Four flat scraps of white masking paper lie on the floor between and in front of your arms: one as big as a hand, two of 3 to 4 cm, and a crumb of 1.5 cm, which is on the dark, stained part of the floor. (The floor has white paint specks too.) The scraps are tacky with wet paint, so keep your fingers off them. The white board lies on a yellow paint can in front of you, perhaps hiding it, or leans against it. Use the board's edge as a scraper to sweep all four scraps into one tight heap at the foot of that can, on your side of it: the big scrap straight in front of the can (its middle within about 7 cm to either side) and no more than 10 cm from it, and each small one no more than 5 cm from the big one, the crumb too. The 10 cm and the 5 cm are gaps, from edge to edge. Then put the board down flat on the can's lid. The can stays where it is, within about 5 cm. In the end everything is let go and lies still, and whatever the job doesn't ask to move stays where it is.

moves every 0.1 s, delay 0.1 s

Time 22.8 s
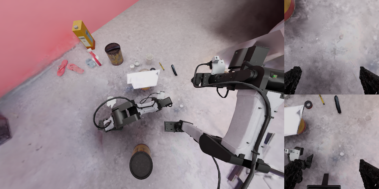C573 R582605304503589546600498499094 L538688294527587542596480480094

L455485512505492498500
L455486511505492499500
L456486510505492499500
L456487509505493499500
L456487508505493498500
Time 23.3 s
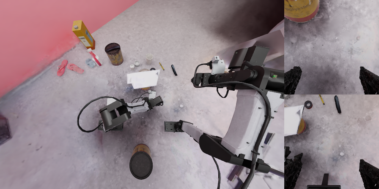C573 R582605304503589546600498499094 L520687296523587544597481487094

L462484508505493494500
L470481509505493491500
L479478509505494488500
L486477508504496486500
L489479506504497487500
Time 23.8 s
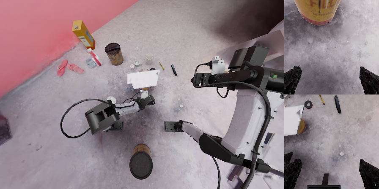C573 R582605304503589546600498499094 L506684297525584548597475494094

L490481505504497489500
L491484504504498491500
L491486504503498493500
L495482503502499495500
L499476503501500497500
